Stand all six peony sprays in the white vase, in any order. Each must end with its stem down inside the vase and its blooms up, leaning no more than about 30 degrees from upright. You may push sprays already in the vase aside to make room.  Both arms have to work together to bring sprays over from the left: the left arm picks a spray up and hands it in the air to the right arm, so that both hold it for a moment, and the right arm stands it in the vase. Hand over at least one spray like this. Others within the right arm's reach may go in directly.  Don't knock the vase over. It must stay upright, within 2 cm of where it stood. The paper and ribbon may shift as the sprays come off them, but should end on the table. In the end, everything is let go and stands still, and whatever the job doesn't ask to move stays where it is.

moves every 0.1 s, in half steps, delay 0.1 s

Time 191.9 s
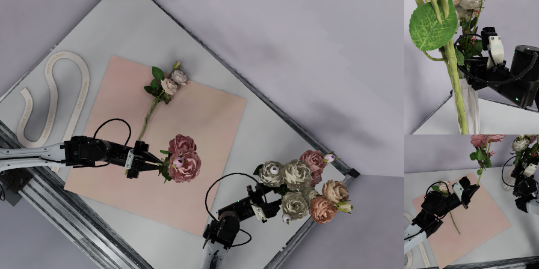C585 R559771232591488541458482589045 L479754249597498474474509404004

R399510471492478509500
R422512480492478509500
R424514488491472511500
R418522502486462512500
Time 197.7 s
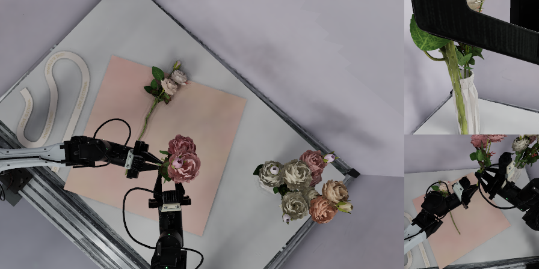C585 R479732253497494600401486496021 L479753249597498474474509404004

R486498499500494500490 L501508502
R486498499500494500491 L501508502
R486498499500494500491 L501508502
R487498498 L503508500
R487498498 L502508499
R487498498 L502506499
R489500499 L503506500
R489500499 L501508502
R489500499 L501508502
R489500499 L502508499
R490500501 L502508499
R490500501 L503508500
R490502501 L501508502
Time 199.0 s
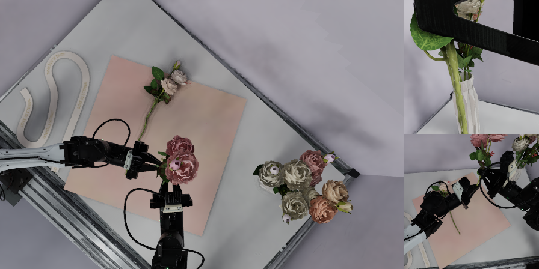C585 R480731252497493600401486496009 L479752248596497474474510404004

R492502499 L501508502
R492502499 L502508499
R493502501 L503508500
R493502501 L503508500
R493502501 L501508502
R493502501 L501508502
R494502500 L500508500
R494502500 L502508499
R496502501 L502508499
R496502501 L501508502
R496502501 L501508502
R496502501 L501508502
R496502501 L502508499
L501508502
L501506502
L501508502
L500506500
L501506502498500501537
R498500501 L501504502498500501537
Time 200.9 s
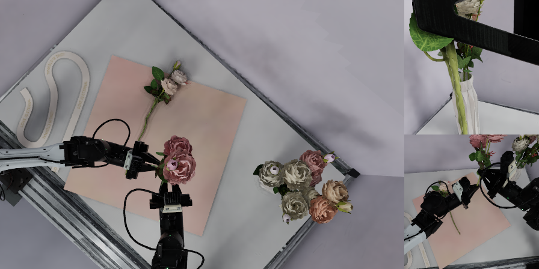C585 R479731252495493600401486494009 L479752248596497473474510404007

R506498500 L491506505498498501530
R559492505501524502492 L480504507
R596490505501536502492 L464512513497492505500
R599488502503536503492 L449508517494486508500
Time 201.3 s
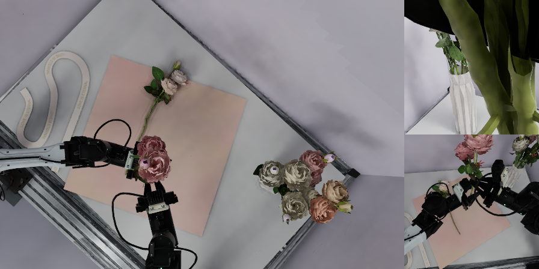C585 R468732251479495598403487479009 L478758248596502473473507404040

R601486498503536500492 L446492523491478511500
R604480493504536499492 L451480526488470513500
R600472488506544495492 L461486525486464517500
R592462485509550492492 L468510527484462524500
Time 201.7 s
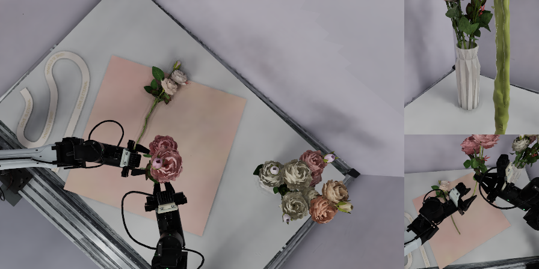C585 R474732251483495599402487483009 L473762252598511482482500402040

R582454483511554488492 L470534523482462531500
R585452483513560484492 L470542526482460534500
R581454484513564484492 L466540531482458534500
R579456482511566482492 L466528531482458531500
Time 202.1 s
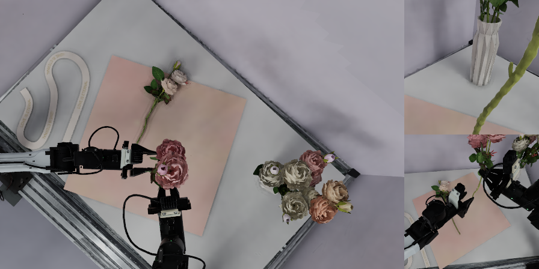C585 R478728250492492599401492492009 L469771254596528497500490400040

R581456481511568482492 L466516531482458528500
R584452478514568483492 L471502530482458526500
R586450474514568483492 L474496528481458524500
R586446471517568483492 L474506528482458526500
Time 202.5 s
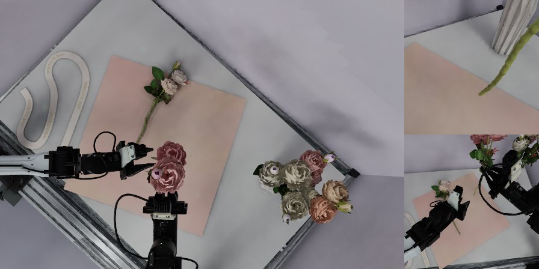C585 R479725249506490599400500506008 L465780257588547511521484404040

R586440469517568483492 L475524526482458531500
R585436467520568483492 L476544528483460536500
R587432463518568484492 L474556528483460538500
R588432462518568484492 L471558527483460538500
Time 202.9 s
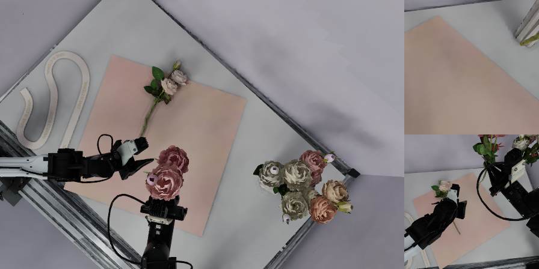C585 R482719248520484597403509522008 L461783260577560521541480411040

R588434459515568487492 L465560530481460537500
R587438460515568487492 L463564531483460536500
R584448463512566490492 L456574535483460536500
R582458467509564489492 L456578535483460536500
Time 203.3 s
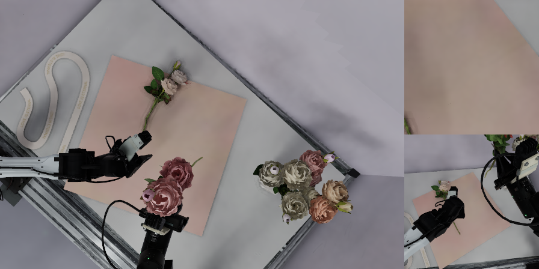C585 R486708244534473590409514538008 L457793262559576526559482421040

R576480478503556495492 L466556534489468525500
R568496484502550499492 L468552540489468525500
R562506487498544501492 L467552541489468525500
R558512490498540504492 L474538535493474519500
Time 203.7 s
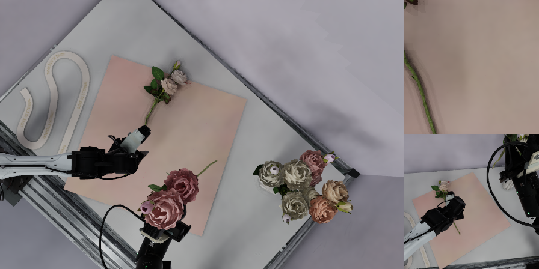C585 R490701241543466584416517551008 L451805265541587528572487432040

R554514493498536504492 L470552536490472522500
R552516493498532507492 L466560534488470526500
R549520495498530507492 L476544528488476520500
R549522495498530507492 L478554529488476520500
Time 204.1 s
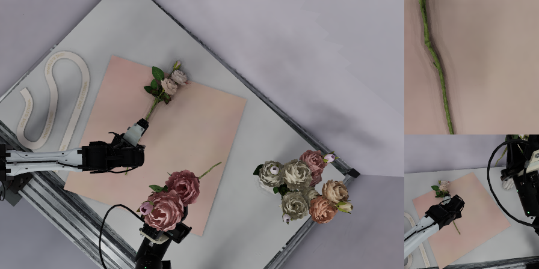C585 R491700240545465582418519554008 L447814269527592528582494443040

R549522495498530507492 L474562528487476522500
R546520495496528508492 L481544521490482516500
R542518493498524510492 L489552525492486512500
R534508487499520508492 L495550522495490507500
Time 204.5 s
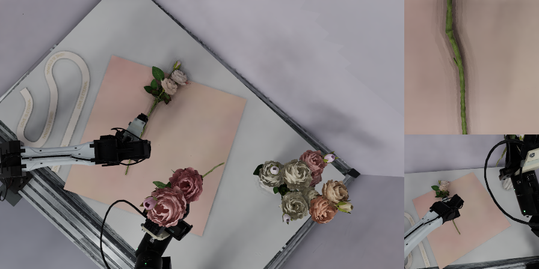C585 R493702241550466580421519558008 L444824272514596526588500452040

R525502486501514507493 L503544521497494503500
R519498489501510504493 L507546520
R512498492501506502493 L508546519
R506498495 L506546519
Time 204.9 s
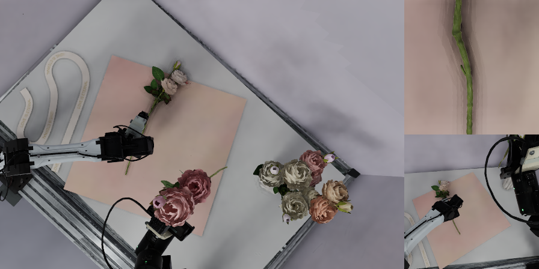C585 R496702240556468576424517563008 L443830274511596525589502455040

L504542517
L506536516
L504530515
L504528515
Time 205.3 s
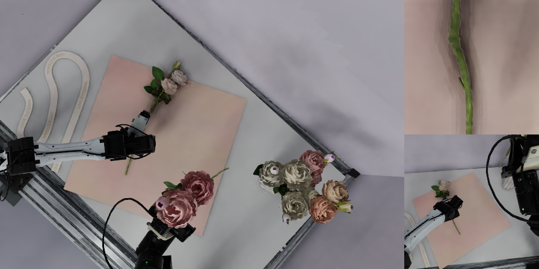C585 R497702240557468575425516564008 L444834275511596525590501456040

L502528514
L500530516
L499528514
L498524513
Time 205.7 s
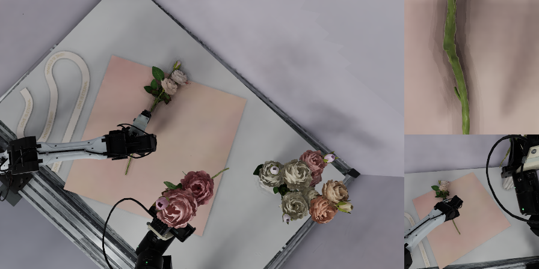C585 R497702240557468575425517564008 L445837276511596525590501456040

L498518510
L496514508
L496512508
L496512508
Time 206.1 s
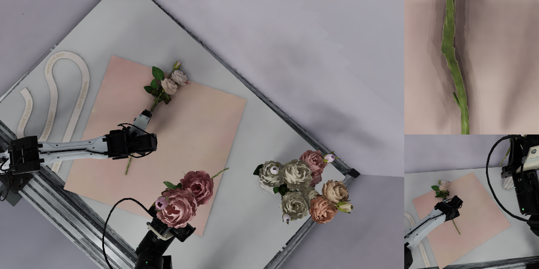C585 R497702240557467575425517564008 L445838276512596525590500456040

L496510508
L498508507
L498506501
L500502500
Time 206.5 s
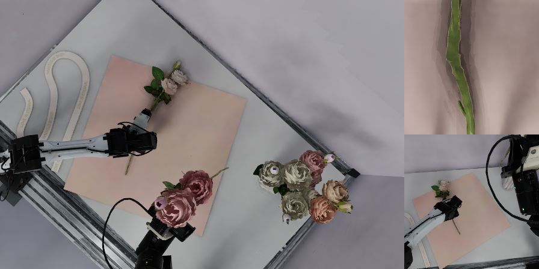C585 R496702240556467576425517563008 L445839278511596525590501456040

hold
hold
hold
R508506494 L502498499500500500460
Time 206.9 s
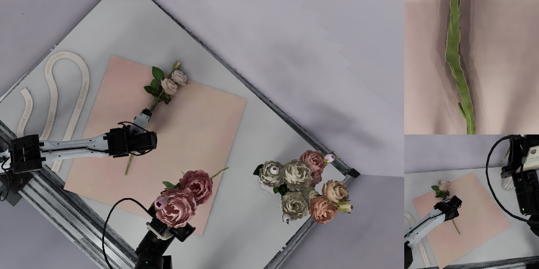C585 R496702240556467576425517563008 L445839278511596524589501455040

R515512490502504499493 L502496499500500500460
R533524474503508497493 L502496499500500500476
R547532463506512495493 L499496498498500501495
R558534451509514492493 L497482497500500500495
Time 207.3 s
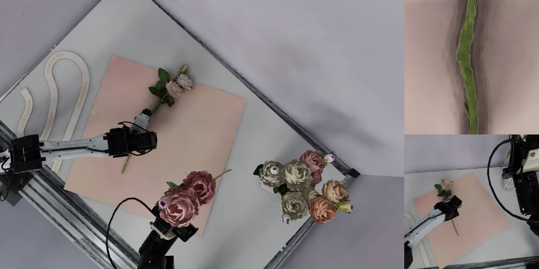C585 R499706239558468575426518565008 L445839278511596524589501455006

R561530443512514492493 L496466498
R559524442513514491493 L495438494500502497496
R554520443515514490493 L498408491502506493496
R537510458513510491493 L499404490502506493496
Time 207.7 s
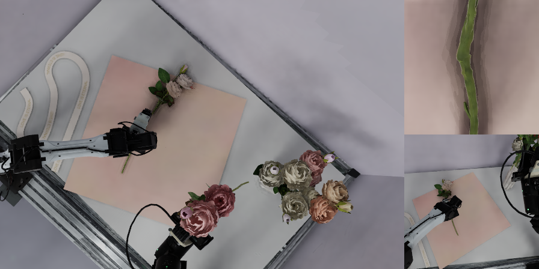C585 R510714231563465570433520571008 L444839278511596524589502455006

R537510463512508492493 L514380483504514480496
R542512467512508492493 L535364476508522469496
R535510473510506494493 L536376480508522469496
R541508483509504495493 L542378472509526464496
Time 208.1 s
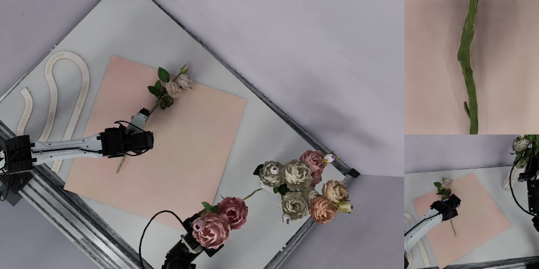C585 R517717226566460564438519576008 L444830277514596524587500451006

R540504498507500496493 L544386468512532461496
R532504504 L538412473510526468496
R539516514 L545400470510530463496
R539526530 L555386469511532457496
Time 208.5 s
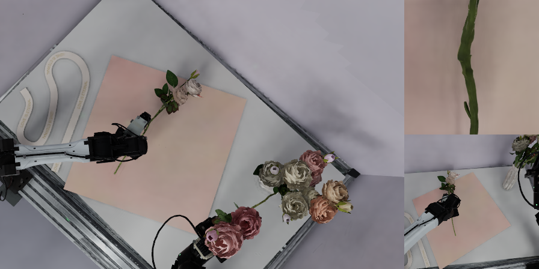C585 R524716222566456560441519579008 L448820274527593525580493440006

R534528534498494504493 L546398474509526461496
R536534533498496504493 L551386470511530457496
R529532528503494503493 L554378467511532454496
R521522522504494502493 L543394471510528460496
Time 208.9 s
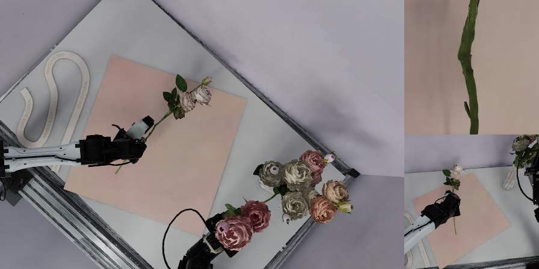C585 R529720225566457562441521578008 L452812271541588524571486431006

R524532522505496503493 L548386467509532455496
R524544522504496505493 L550380466511534451496
R527556522504496505493 L551378464513540447496
R529570522501496504493 L551374464515542443496
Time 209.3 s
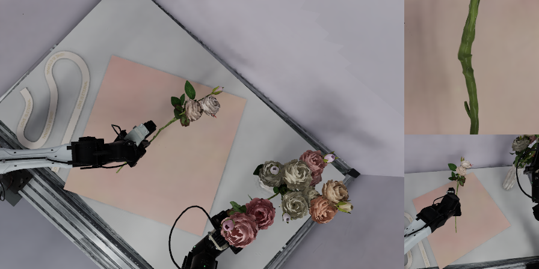C585 R532723226565456561441520578008 L457804268554582520558481421006

R529580522500496506493 L550374463515544440496
R525580520501496507493 L550374466513546439496
R531576521501496510493 L550374466512546437496
R537574521502496514493 L548372464514546436496
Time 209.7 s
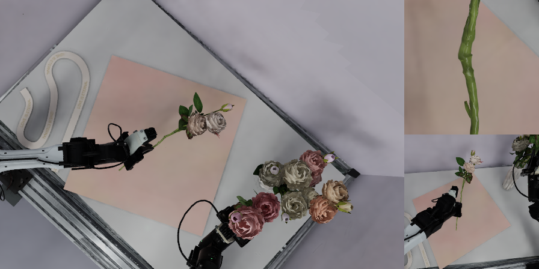C585 R536732228566457562440521578008 L461797264570571511538476411006

R548572525500496521493 L545368470512546434496
R555576527496498527493 L542364475514544433496
R559580529493498529493 L540360476514544433496
R560584533490498532493 L536356475515546432496
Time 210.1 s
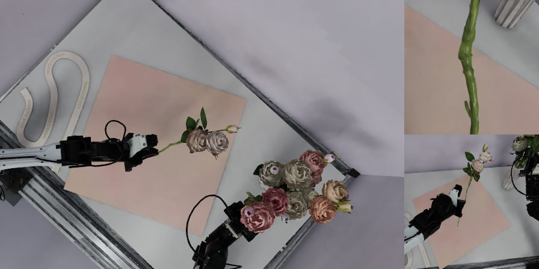C585 R542740230568462562439517577008 L467791260582557498516474405006

R560586536490498532493 L534354469515546432496
R556584539492498531493 L530358467514548433496
R551584535493498529493 L527364467515546435496
R553596531492500531493 L524372466514548436496
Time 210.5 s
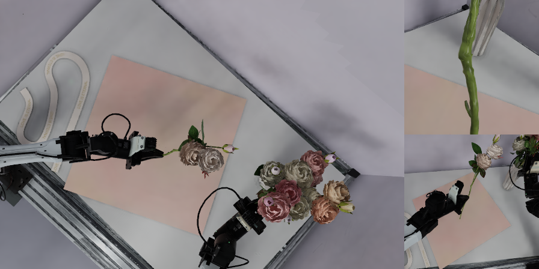C585 R549749233571471564437513576008 L472781258591538483492477403006

R547612528491502529493 L522382468515546437496
R542618525491502529493 L524394469515544443496
R531600521491502523493 L519400473513536450496
R523580512494502518493 L515396474511532451496
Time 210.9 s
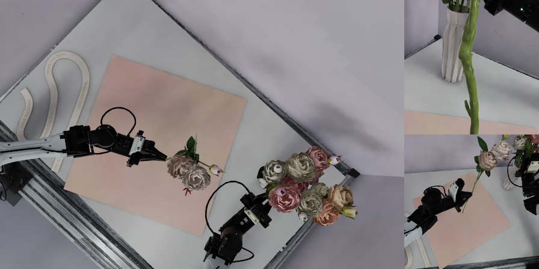C585 R554759236573479565435510575008 L475774255592523467470484406006

R522562505497504515493 L509396477511528454496
R518556503498502513493 L507402481511524457496
R515558503498502513493 L507412486509520461496
R517562504498502513493 L504420489507516465496
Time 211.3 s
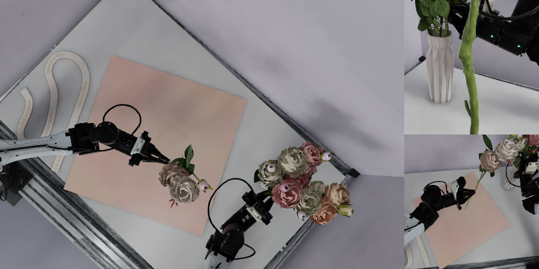C585 R555763237573482566435509575008 L477768252589513457458490410006

R515564503496504514493 L504426492508514469496
R515568503496504514493 L502426493508512469496
R515572503495504515493 L502426493508512469496
R515572503495504515493 L502428493507512471496
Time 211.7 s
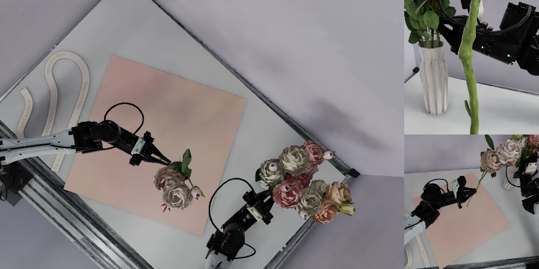C585 R555765237573482566435508575008 L478766251588508453453494412006

R514564501496504514493 L500434494506510474496
R511552501496504511493 L497440497506508476496
R511548501496502511493 L496442498505504478496
R511546501496502511493 L497444500503504479496
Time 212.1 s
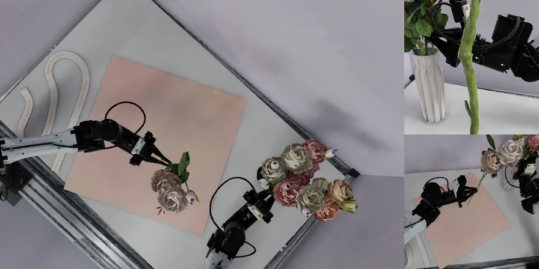C585 R556768237574483566435508575008 L479764250586506450450496414006

R511546501496502511493 L497444500504502480496
R508542501498502510493 L497450500503502482496
R506534500496502508493 L497464500502502487496
R501528502496502508493 L497482500500500494496
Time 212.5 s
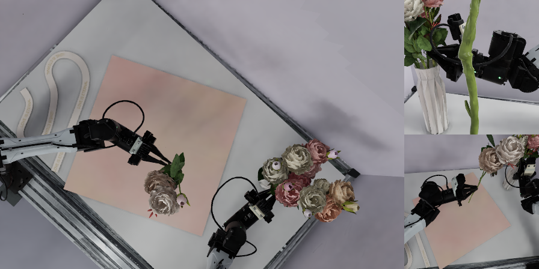C585 R557770237574484565435506576008 L479759250586501449449501414006

R500524503495500507493 L497492500
R498520504495500507493
R500520503495500504493
R500518503495500504493
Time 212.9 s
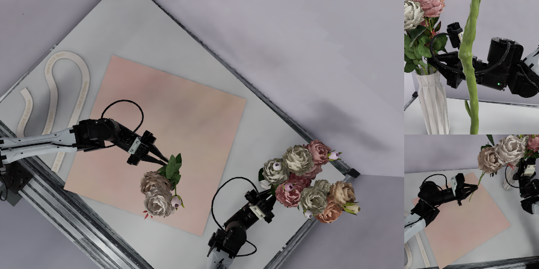C585 R558771237575485565435506576007 L479758250586499448448502414006

R501518502495500504493
R501516502
R501514502
R501512502
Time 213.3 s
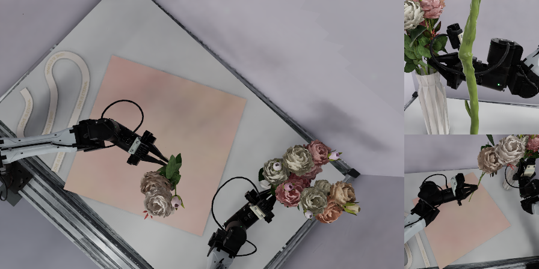C585 R558772237575485565435505576007 L479758250586499448448502414006

R501510502
R501508502
R500506500
R500504500
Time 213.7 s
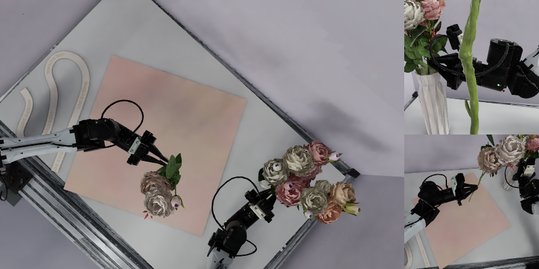C585 R558772237575486565435505576007 L479758250586499448448502414006

hold
hold
L499496498
L499496498
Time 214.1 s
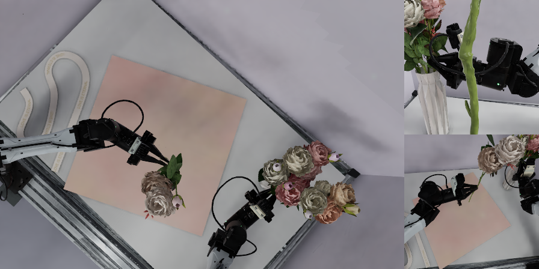C585 R558773237575487565435505576007 L479758250586499448448502414006

hold
hold
hold
hold
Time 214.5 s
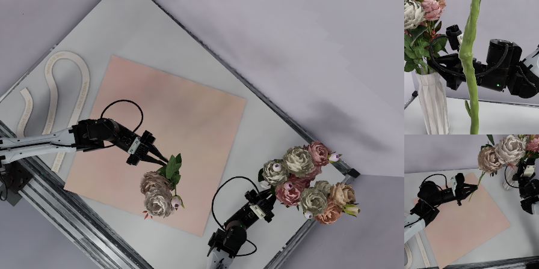C585 R558773237575487565435505576007 L479757250586499448448502414006

R500498500499500498539
R500498500499500498539
R492496494499500498532
R481470484506500495500
R459468467505498493500
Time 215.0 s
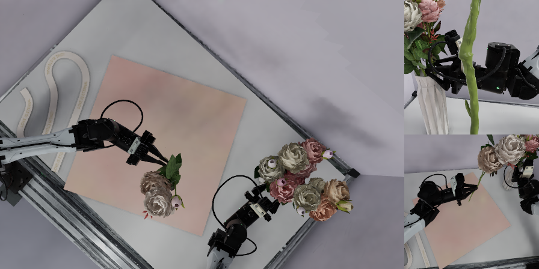C585 R558777237575491565435506576045 L479757250586499448448502414006

R440466448503496495500
R422462443500486497500
R421444438503480497500
R437408451515480493500
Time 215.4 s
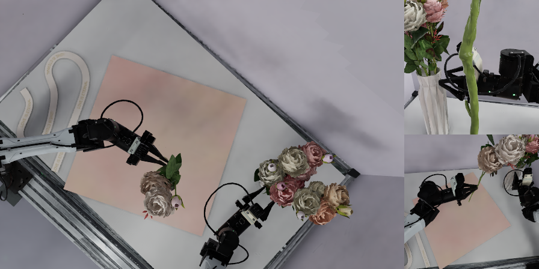C585 R550786229574502567433509574045 L479757250586499448448502414006

R427378467525470492500
R418376478527460495500
R431398487525466495500
R423392502529462494500
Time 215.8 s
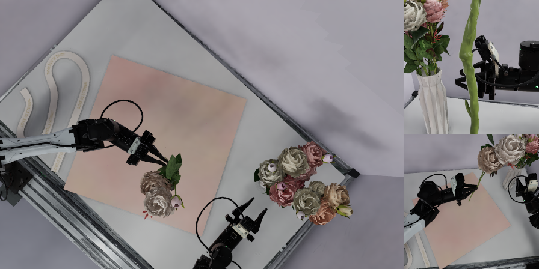C585 R541781222566505575425506566045 L479757250586499448448502414006

R419386516536458493500
R425396517533462493500
R416382516538460492500
R411368515543458492500
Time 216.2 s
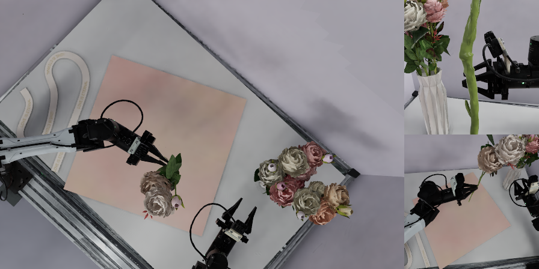C585 R533778224554505584416500554045 L479757250586499448448502414006

R425376511539466490500
R439384505536472490500
R433380505539470490500
R414368507544460494500
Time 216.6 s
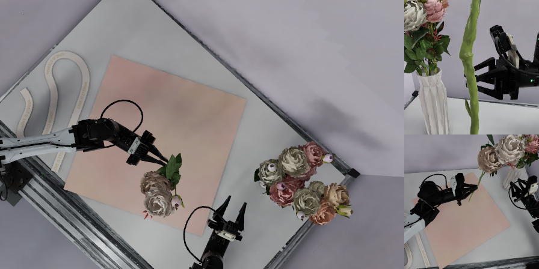C585 R525774227542501591410494542045 L479757250586499448448502414006

R421370506542466491500
R415358504548462491500
R439364497545474488500
R426354500549468490500
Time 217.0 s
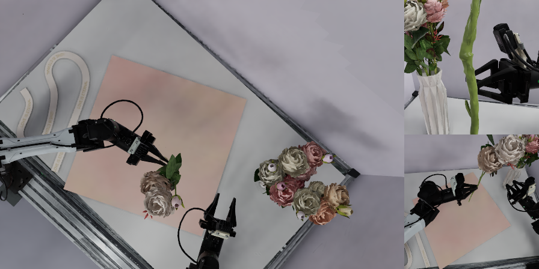C585 R516772229530499596405488529045 L479757250586499448448502414006

R441356495546474487500
R454360492545480485500
R464360489547484484500
R442344494551476486500
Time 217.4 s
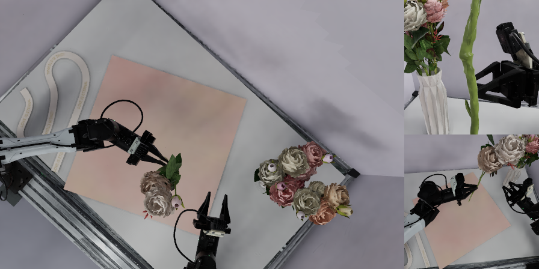C585 R511771231521497598403484520045 L479757250586499448448502414006

R445346494551478486500
R451352492548482485500
R468360488545488482500
R451348492551478486500
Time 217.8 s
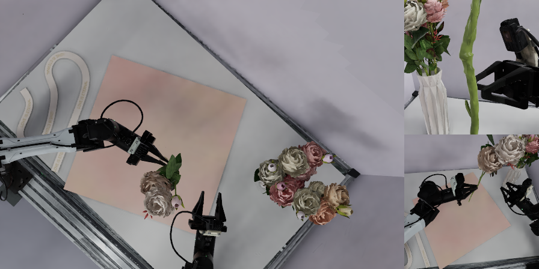C585 R506768232514493599403481513045 L479757250586499448448502414006

R451350492551480486500
R455354491548482485500
R440350494551474488500
R449362493546478487500
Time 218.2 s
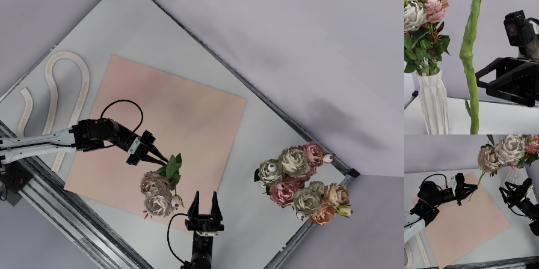C585 R502764233508488599402479506045 L479757250586499448448502414006

R426348497552468490500
R441360492549476490500
R428354498550468491500
R444364493548476491500
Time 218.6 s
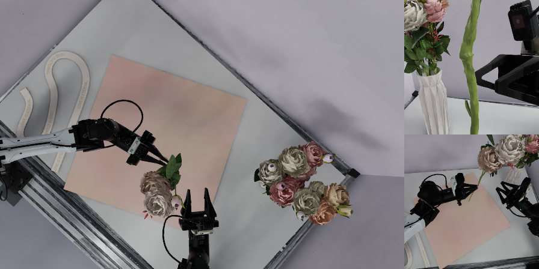C585 R496759235498483598403477494045 L479757250586499448448502414006

R429356497550470491500
R430352510550474491500
R441360505548478491500
R446356517546482490500
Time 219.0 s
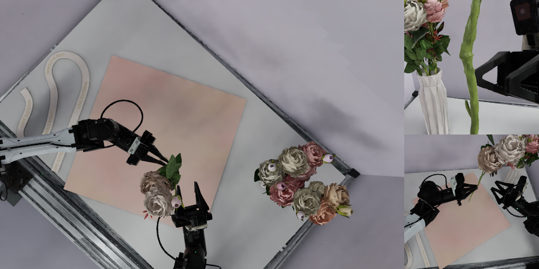C585 R488753240487476596405475482045 L479757250586499448448502414006

R462366514542488491500
R466366519539492490500
R469380513535494491500
R475394505531498490500
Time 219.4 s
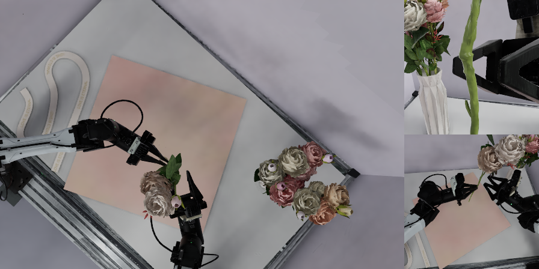C585 R484746246482470594406477475045 L479757250586499448448502414006

R479402500529498491500
R483406496529500491500
R485406495529500491500
R486404493529502491500
